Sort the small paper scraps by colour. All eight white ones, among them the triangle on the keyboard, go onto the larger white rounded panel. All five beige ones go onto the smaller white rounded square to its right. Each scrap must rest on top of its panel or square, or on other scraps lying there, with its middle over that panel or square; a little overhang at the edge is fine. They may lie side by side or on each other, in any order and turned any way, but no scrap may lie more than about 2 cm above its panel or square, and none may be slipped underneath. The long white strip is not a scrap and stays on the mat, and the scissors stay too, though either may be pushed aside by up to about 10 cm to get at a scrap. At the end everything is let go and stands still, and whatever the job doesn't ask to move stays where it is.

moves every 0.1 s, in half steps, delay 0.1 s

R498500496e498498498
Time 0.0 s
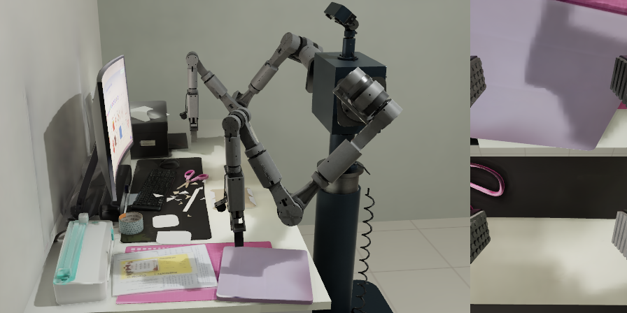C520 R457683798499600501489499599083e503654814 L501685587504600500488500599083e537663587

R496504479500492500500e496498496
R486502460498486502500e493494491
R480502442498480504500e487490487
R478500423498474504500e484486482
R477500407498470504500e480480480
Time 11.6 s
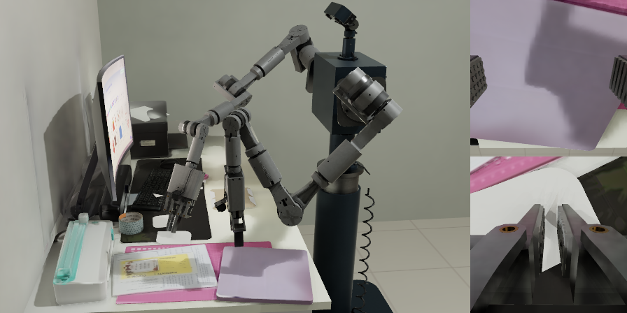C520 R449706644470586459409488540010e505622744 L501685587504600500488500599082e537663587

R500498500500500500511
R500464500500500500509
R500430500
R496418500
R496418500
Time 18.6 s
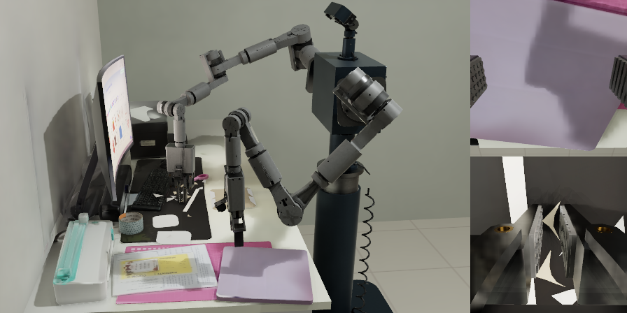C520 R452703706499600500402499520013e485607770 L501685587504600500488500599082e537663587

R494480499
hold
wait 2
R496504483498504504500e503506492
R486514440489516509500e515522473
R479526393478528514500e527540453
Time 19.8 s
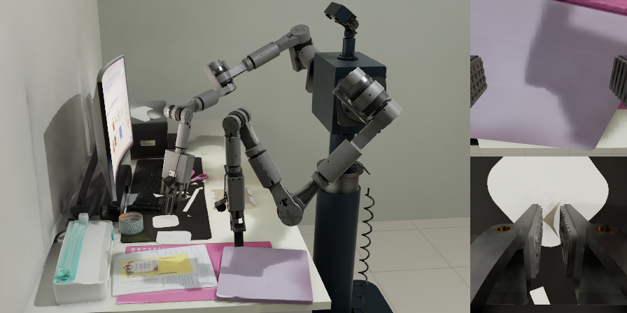C520 R446707674481596479415494553013e493615757 L501685587504600500488500599082e537663587

R503502494
hold
hold
hold
hold
R500498500500500500513
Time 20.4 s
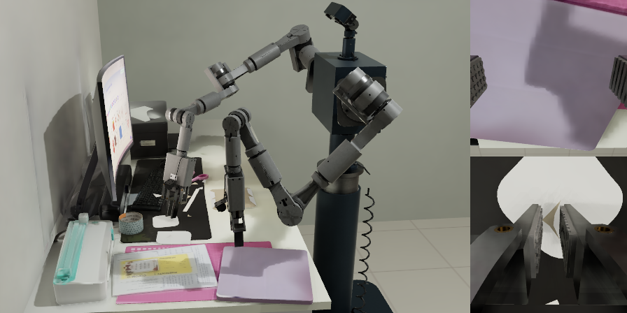C520 R446708674481596480416495554013e494616755 L501685587504600500488500599082e537663587

R500498500500500500513
R498452500500500502510
R500404500
R496432500
R494480499
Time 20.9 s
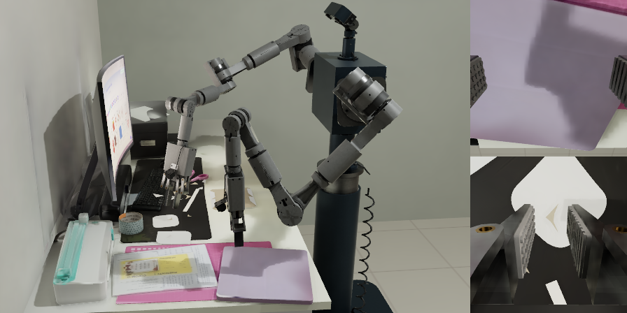C520 R446695673480596479416494554024e492612757 L501685587504600500488500599082e537663587

hold
hold
hold
R497498508e495500510
R489498527498506498500e483502530
R484500555496514498500e472502559
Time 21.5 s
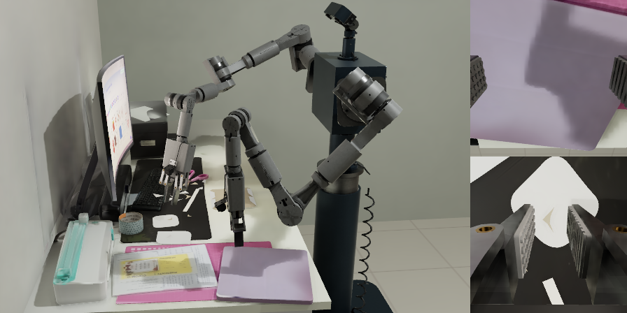C520 R445695675480596479417495555024e489611763 L501685587504600500488500599082e537663587

R485506585498520498500e463500587
R498516614503522494500e461496605
R520528639507522489500e464492617
R542540661512524485500e471488626
R565546674514524481500e479484626
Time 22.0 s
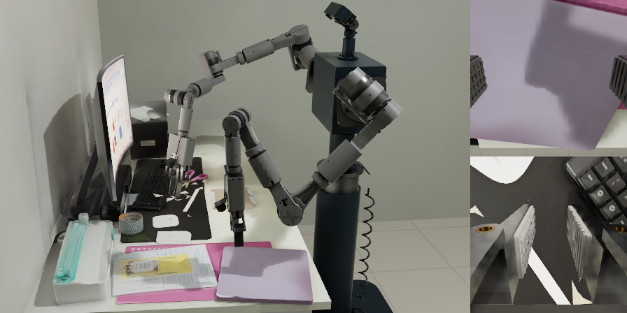C520 R449700705485598485430500571024e481610786 L501685587504600500488500599082e537663587

R581544673516522480500e488482619
R582538659518520482500e495482602
R571526626514516485500e500484576
R546514577509510491500e501490548
R517506532504504496500e500496518
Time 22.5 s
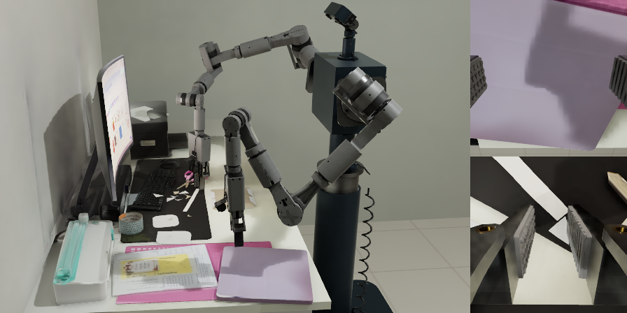C520 R468709742499600500443499582024e479606809 L501685587504600500488500599082e537663587

R502502504
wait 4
R502500500500498500500
R502502498500496500500
R502504498500496500500
R504504498500494500500
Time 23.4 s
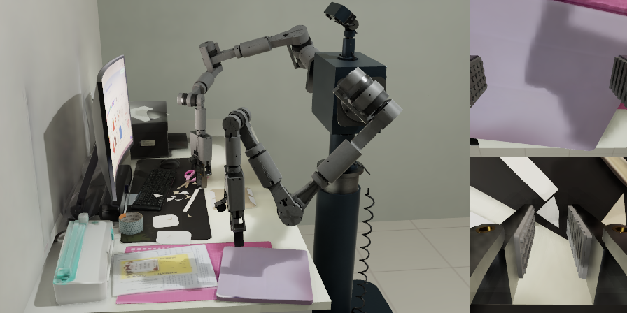C520 R468709741499600500441499581024e479606811 L501685587504600500488500599082e537663587

R502504498
R502504498500496500500
R502504500
R500504502
R500504500
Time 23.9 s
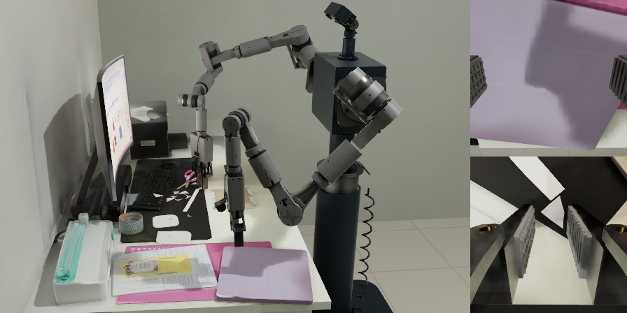C520 R469710741499600500439499579024e479607811 L501685587504600500488500599082e537663587

R500506500
R502506500
R502504500
R500504500
R500500500
R500500500
R500500500
R502498500
R500496502
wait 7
R502500500500500500494
R500500500500500500494
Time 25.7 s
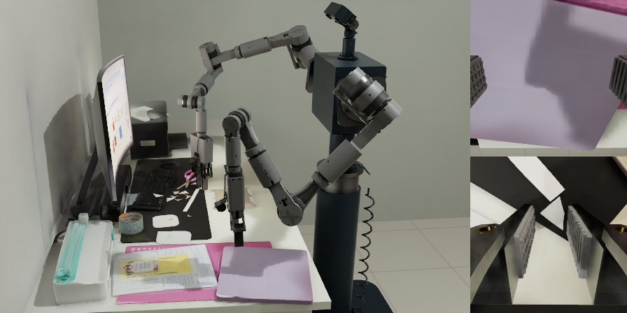C520 R469711741499600500439499579024e479607810 L501685587504600500488500599082e537663587

R500500500500500500495
hold
hold
hold
R500464500
R500428500
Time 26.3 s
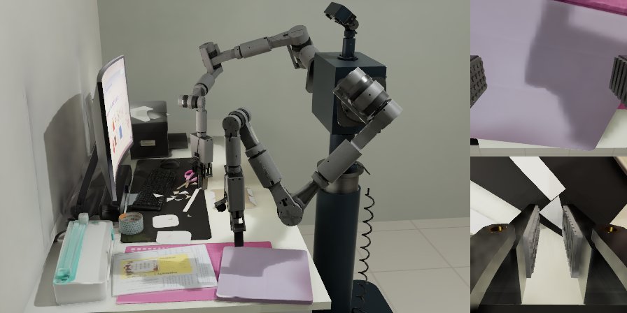C520 R470709741500600500439500579017e479606811 L501685587504600500488500599082e537663587

R496450498
R496486500
hold
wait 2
R491500485498500502500e499504492
R468498442491498507500e499514472
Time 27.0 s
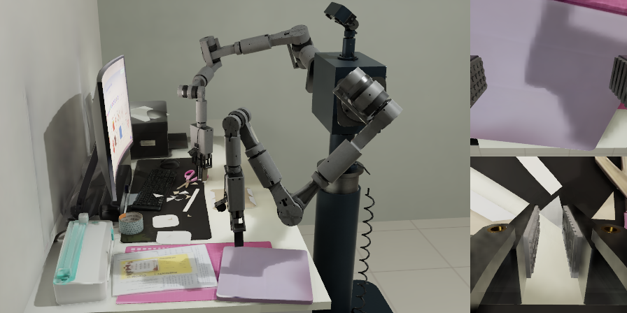C520 R468702741498600499439499579017e478602810 L501685587504600500488500599082e537663587

R441492387482496514500e500526444
R422482341476496520500e504536418
R417476312472496521500e511542395
R424472297472498521500e522546380
R440476301474500519500e534546367
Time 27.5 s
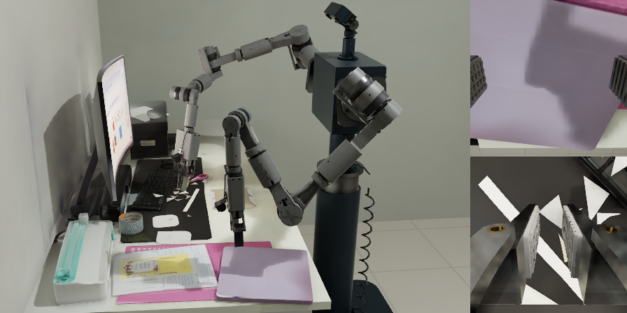C520 R447697700480596479436504577017e482611789 L501685587504600500488500599082e537663587

R465484311478498514500e546542364
R489500332483498510500e558536365
R521520355489498505500e567530374
R547536380496496500500e572522385
R566546404498494496500e571516401
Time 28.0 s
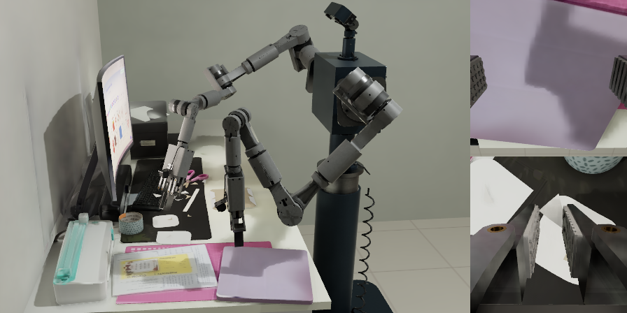C520 R443698662472590466435508575017e493619759 L501685587504600500488500599082e537663587

R574548427501494494500e562510424
R567540451503494494500e550504443
R547524471502496496500e532502465
R519510488e514500485
R504502496
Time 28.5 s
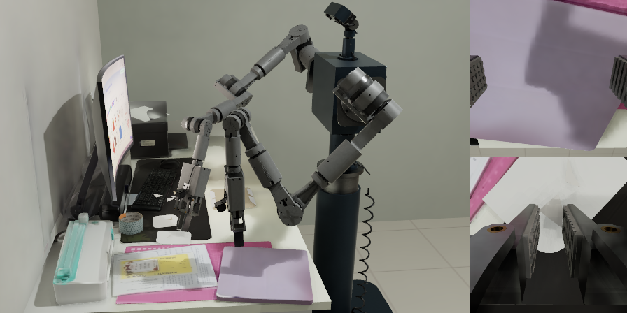C520 R458707647477591466431510572017e506622743 L501685587504600500488500599082e537663587

hold
hold
hold
R500498500500500500517
R500498500500500500516
R500452500500500500513
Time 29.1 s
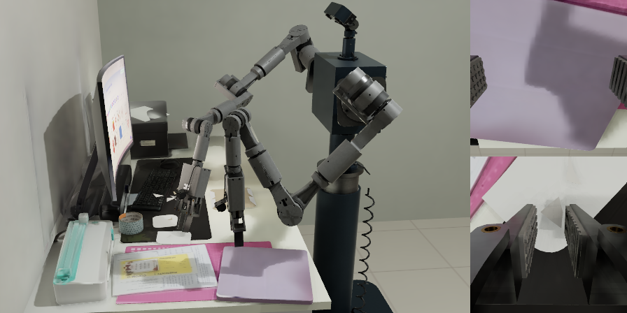C520 R458707648477591466432509572030e506621743 L501685587504600500488500599082e537663587

R500406500
R494432495
R496480498
hold
hold
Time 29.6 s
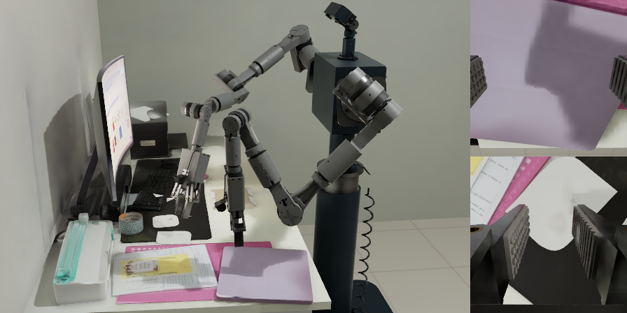C520 R457694647476591465431510572032e502618745 L501685587504600500488500599082e537663587

hold
R493498509e493500507
R476500536504498500500e477500528
R456504572506498501500e456496554
R447510607510498499500e441492582
R445520645516498498500e433486602
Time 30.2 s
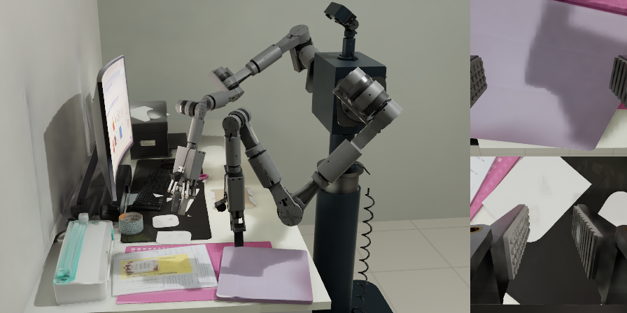C520 R451696660478592469430507571032e495617756 L501685587504600500488500599082e537663587

R458528673521498494500e434482618
R477540699525498489500e440476629
R500544711528498485500e450470630
R519540709526498481500e463468623
R529534690524500480500e475470608
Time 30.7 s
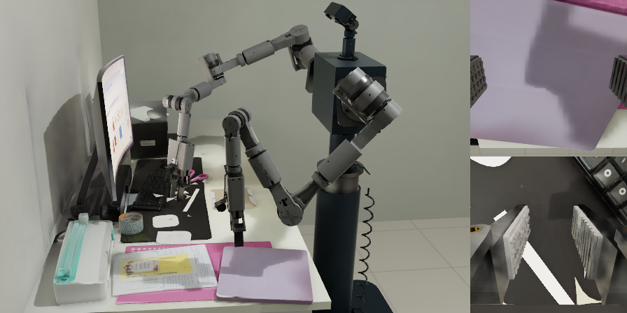C520 R449705709491599489429501570032e482612784 L501685587504600500488500599082e537663587

R531524652520502484500e486474581
R523512591513502489500e493482548
R508504535504502496500e498494518
R501500506
hold
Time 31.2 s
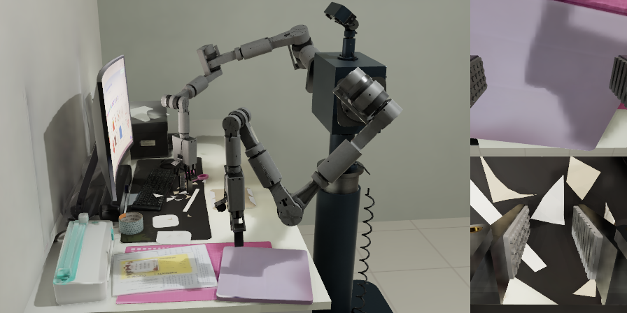C520 R454709731499600500429500571032e479608798 L501685587504600500488500599082e537663587

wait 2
R500502500
R500504500
R500504500
R500504502
R500506502
R500504500
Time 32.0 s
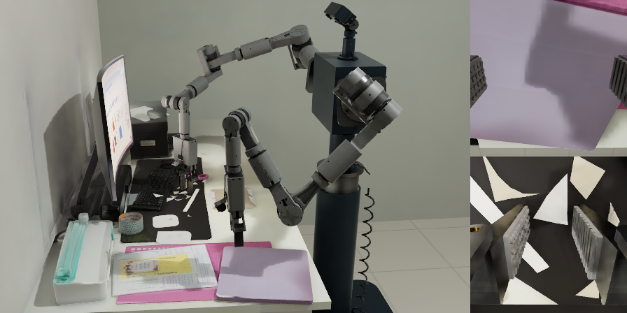C520 R454710731499600499430500571032e479608798 L501685587504600500488500599082e537663587

R500504500
R500504500
R500504500
R500506500
R500506500
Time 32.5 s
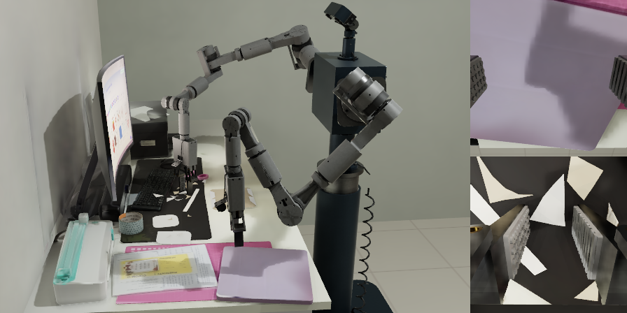C520 R454711732499600499430500571032e479609798 L501685587504600500488500599082e537663587

R500504500
R500504500
R500500500
R500500500
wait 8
R500502500500500500494
R500500500500500500494
R500502500500500500495
R500500500
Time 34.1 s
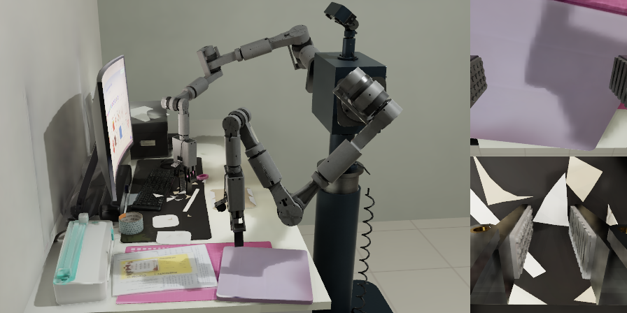C520 R453711732499600499430500572026e479608799 L501685587504600500488500599082e537663587

hold
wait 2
R500464500
R500428502
R496450500
R496486500
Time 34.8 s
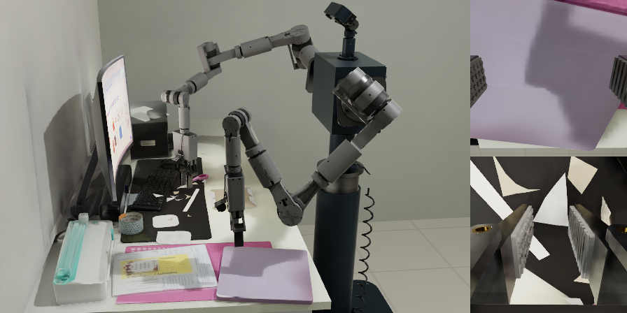C520 R453702731498600499430500571027e478605799 L501685587504600500488500599082e537663587

hold
hold
hold
R492500481498498502500e501504490
R471496431491492509500e504514462
R451490368482486518500e511526429
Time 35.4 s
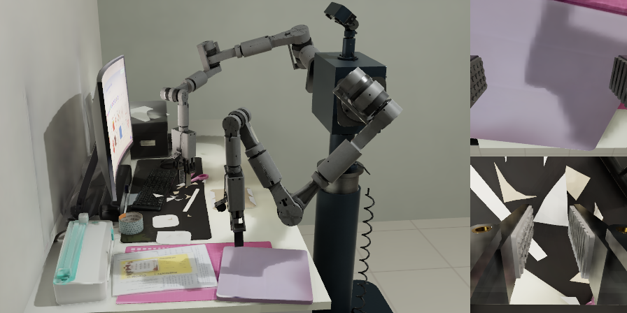C520 R450702726496600497428499570027e480606794 L501685587504600500488500599082e537663587

R448486320476482522500e521536398
R459484295473480523500e535540375
R482488289478478522500e551540360
R511500300482478518500e565534356
R545516322487478513500e576528365
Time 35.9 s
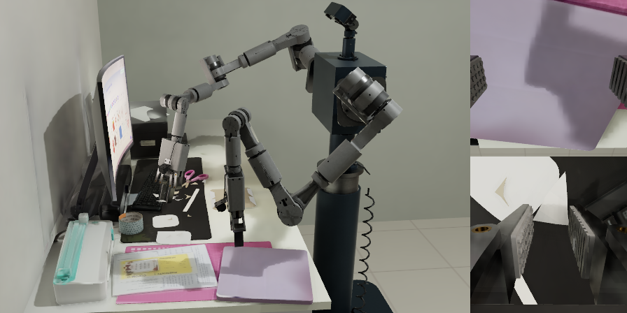C520 R440700676477594474417495556027e489614766 L501685587504600500488500599082e537663587

R569528354495476508500e581520380
R584536384500478504500e577512397
R581534416500482500500e562508428
R557522454500488500500e538504460
R528508481e514502485
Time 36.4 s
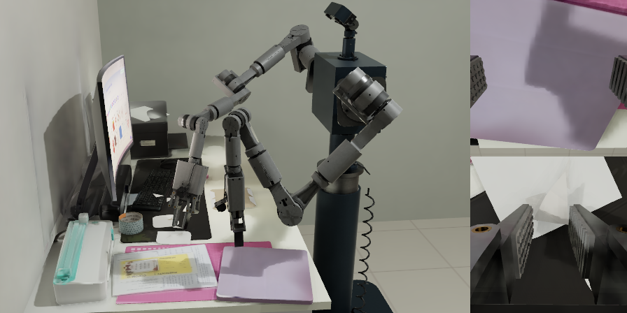C520 R458706649479592468409493540027e505618742 L501685587504600500488500599082e537663587

hold
hold
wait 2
R500498500500500500507
R500498500500500500507
R500464500500500500506
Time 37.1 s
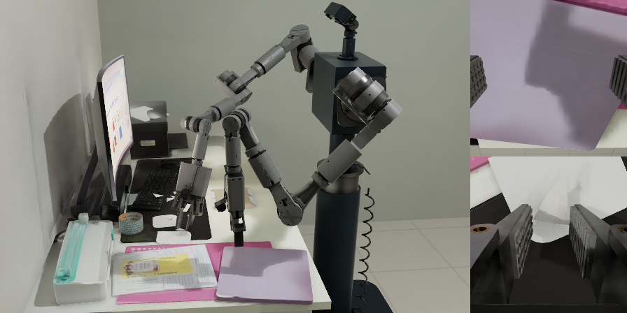C520 R458707649478592468409492540029e505618742 L501685587504600500488500599082e537663587

R500432500
R496452498
R496486500
hold
hold
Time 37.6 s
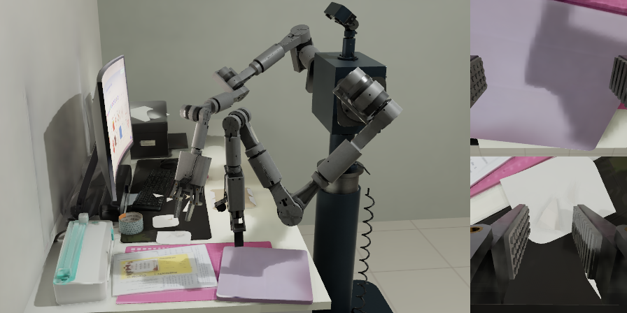C520 R458697648478592468409492540032e502616745 L501685587504600500488500599082e537663587

R491500513502498500500e493496507
R462500552508494501500e470494533
R433502608514486503500e442492570
R419508659520480502500e422488609
R425516703526476499500e420478632
R446524734531476491500e426472647
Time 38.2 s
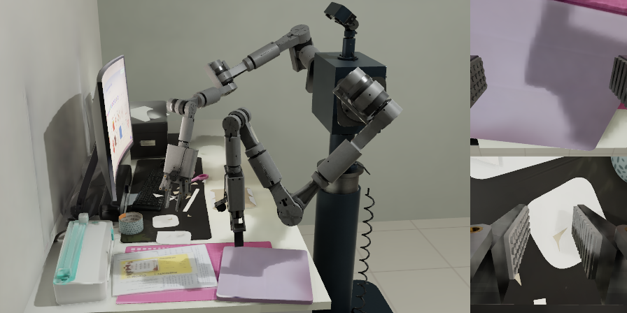C520 R444700679483596478404488523032e490613764 L501685587504600500488500599082e537663587

R475526743532476485500e443466647
R498522729528478483500e458464636
R514516690524484484500e474468612
R514508620515492490500e487480567
R505502549505498494500e495492528
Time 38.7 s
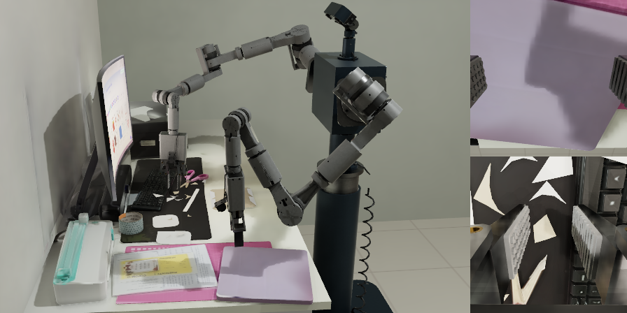C520 R444705731498600500400498505032e479606792 L501685587504600500488500599082e537663587

R501500508
hold
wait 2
R500502500500500500496
R500504500
R500506500
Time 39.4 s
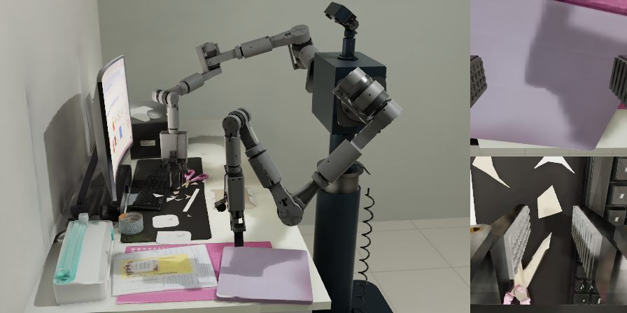C520 R444705732499600500400499505030e479605795 L501685587504600500488500599082e537663587

R500506500
R500504500
R500504500
R500506500
R500506500
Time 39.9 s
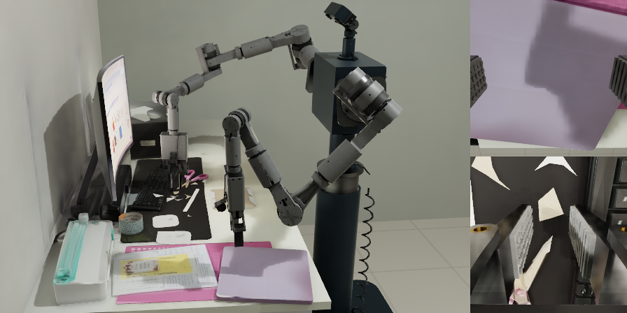C520 R445706731499600499400499505028e479606795 L501685587504600500488500599082e537663587

R500506500
R500504500
R500504498
R500506498
R500506500
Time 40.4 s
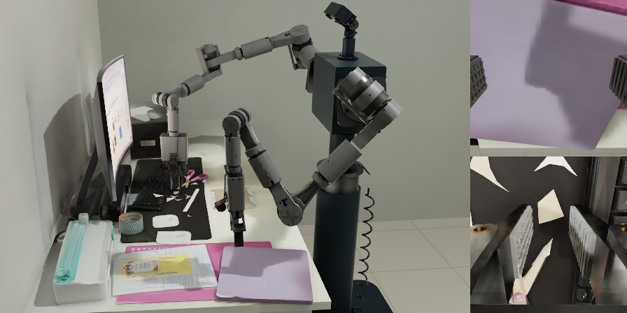C520 R445708731499600499400499505028e479607794 L501685587504600500488500599082e537663587

R500504500
R500506500
R502506500
R502506500
R500504500
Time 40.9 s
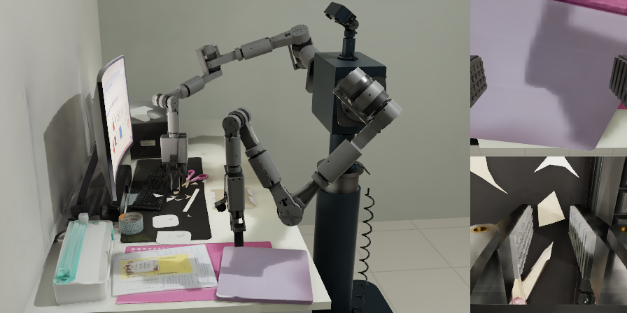C520 R445709731499600499400499505028e479608794 L501685587504600500488500599082e537663587

R500504500
R500506500
R500506500
hold
R500504500
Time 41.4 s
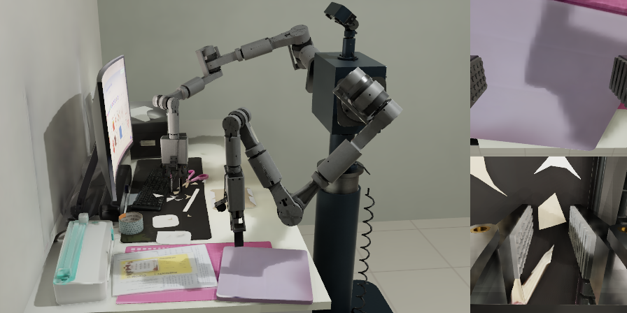C520 R445710731499600499400499505028e479608794 L501685587504600500488500599082e537663587

R500504500
R500506500
R500506500
R500506500
R500504500
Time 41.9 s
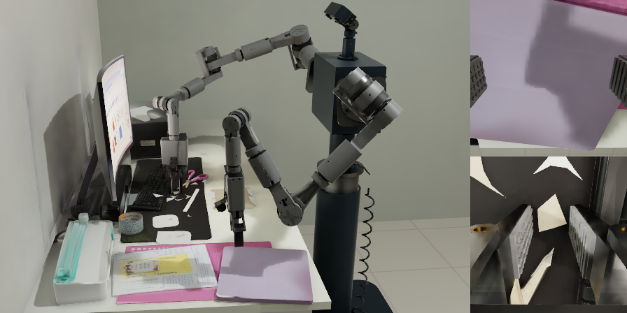C520 R445711731499600499400499505028e479609793 L501685587504600500488500599082e537663587

R500504500
R500500500
R500500500
R500500500
R500498502
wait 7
R500500500500500500494
R500500500500500500494
R500500500500500500495
hold
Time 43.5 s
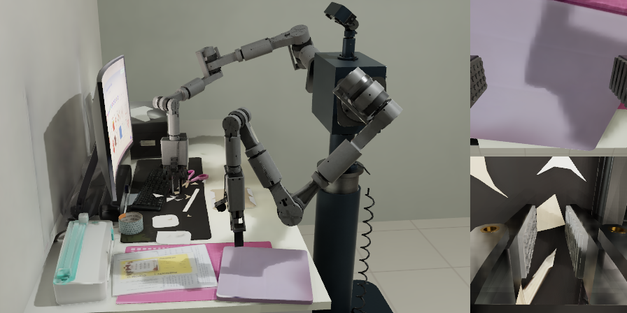C520 R445711731499600499400500504021e479607794 L501685587504600500488500599082e537663587

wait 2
R500452500
R500404500
R494432499
R494480497
hold
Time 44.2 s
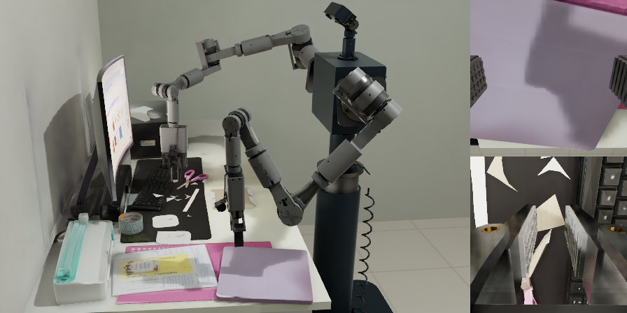C520 R444699731499600499400499505021e478602795 L501685587504600500488500599082e537663587

hold
hold
R496502481498504502500e501506490
R482506436491514509500e506520462
R472510381484526514500e515536431
R476512339478538516500e526548402
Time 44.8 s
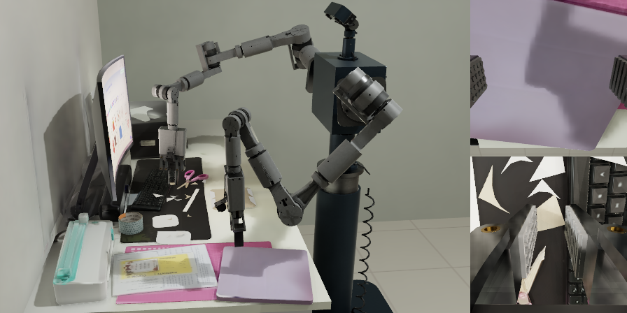C520 R440700719492599494402493516021e481606787 L501685587504600500488500599082e537663587

R491516316472546513500e540554387
R511520316471548507500e552554383
R531524334474546501500e560548388
R547526360478540498500e560538404
R547526396484530496500e552526427
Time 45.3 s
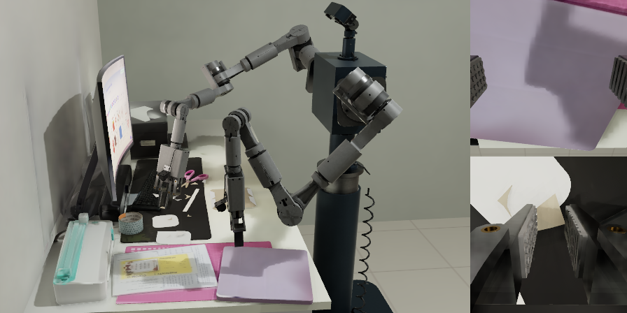C520 R441705676478595478419495558021e491617762 L501685587504600500488500599082e537663587

R537518437490518497500e533516457
R519508476496506498500e512506485
R504502496
hold
hold
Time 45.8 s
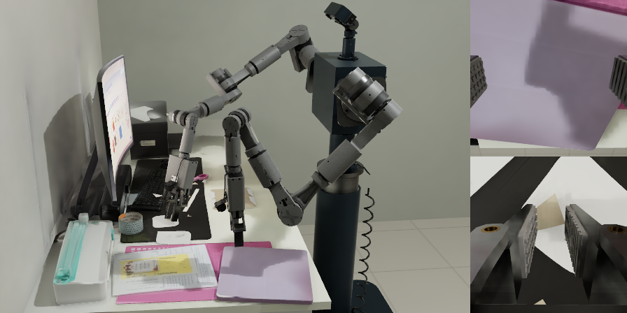C520 R447708668478594475423499564021e497620754 L501685587504600500488500599082e537663587

hold
R500498500500500500507
R500498500500500500507
R498452500500500500506
R500404500
R494432497
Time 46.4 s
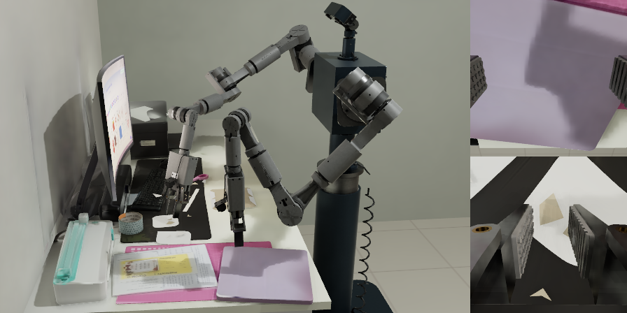C520 R447698668479595475423499564026e495619755 L501685587504600500488500599082e537663587

R496480498
hold
hold
hold
R499504508500504498500e497500506
R501514532503514492500e488496517
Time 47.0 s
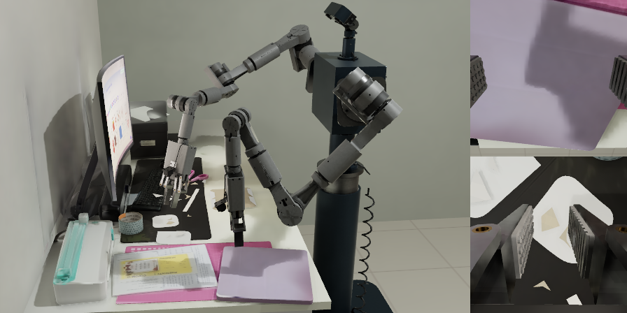C520 R446695667478594475424500565026e493615758 L501685587504600500488500599082e537663587

R502526562506528484500e479490532
R500534593508540481500e471486547
R500536615510548479500e466482559
R501538631514552477500e466478561
R502534633516552480500e470476557
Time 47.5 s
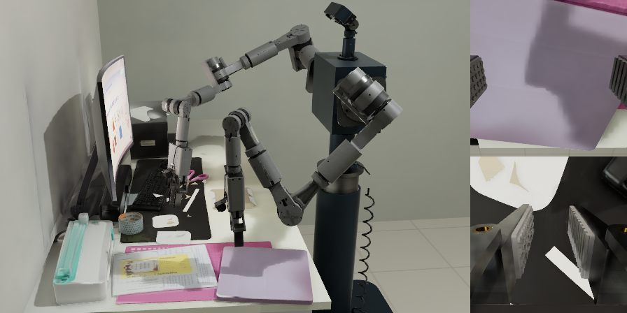C520 R449705692491599488455506589026e487613767 L501685587504600500488500599082e537663587

R503526623516548484500e475478552
R504518601513538487500e482482542
R502508562509524493500e489488525
R500502524504508496500e497494508
hold
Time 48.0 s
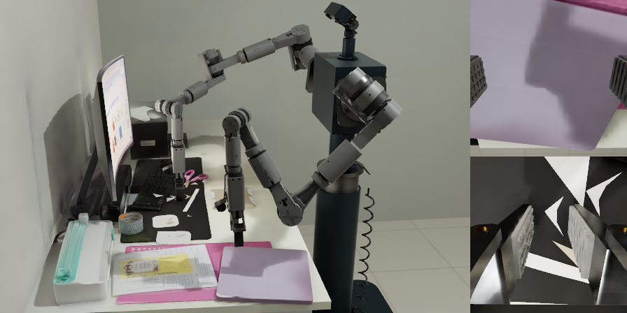C520 R449710715499600500483499599026e482609777 L501685587504600500488500599082e537663587

hold
hold
hold
R502502500500500500493
R502502500500498500493
R502504500500496500494
